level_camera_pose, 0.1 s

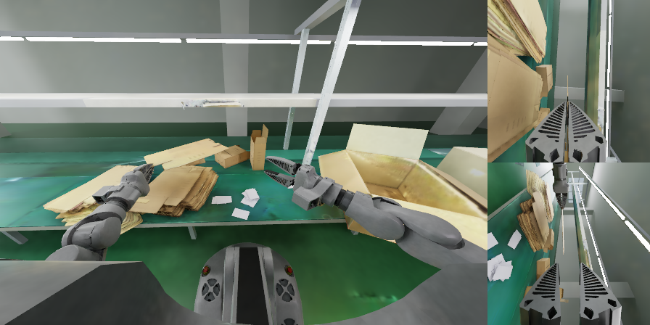R 99 284 460, -70 0 71, 0 -100 0, 52. L -423 338 538, -15 2 99, -6 -100 1, 3. Base. Head 0 30. Camera 609, 0 51 86, 100 0 0
R525571365430500571500400500052 L394584385485502599494400501003 B500500500 E500500

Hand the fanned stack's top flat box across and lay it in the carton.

L401583386491502600495400501000
